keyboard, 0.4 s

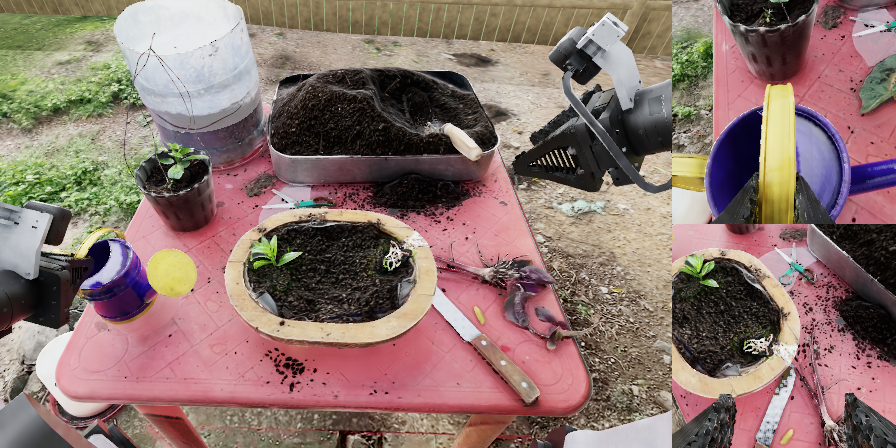R 208 260 346, -61 65 45, 60 1 80, 55. L -330 406 312, 14 55 83, 97 9 -22, 16. Camera 574, -1 73 68, 100 1 0

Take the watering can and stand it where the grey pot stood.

R> d1 f1 L> a3 f22 q1 x16
